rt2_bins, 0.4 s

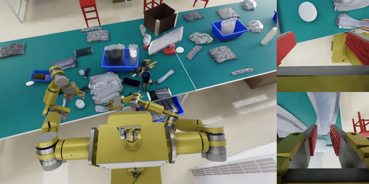R 417 231 47, 9 77 -63, -99 12 0, 22. L 413 418 220, 1 0 -100, -1 -100 0, 81. Camera -147 -17 1235, 51 -3 -86, -5 -100 0

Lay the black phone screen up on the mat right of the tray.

0 148 103 171 127 129 104 161 128 128 128 128 128 128 1
